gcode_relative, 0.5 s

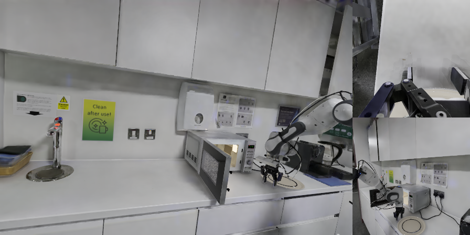R 481 -146 18, -2 0 -100, 100 -1 -2, 59. Camera -113 967 491, 86 -51 -10, -50 -86 11

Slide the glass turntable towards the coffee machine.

G91 G1 X-0.1 Y-40.7 Z0.0 A0.0 B0.0 C0.0 S59.0
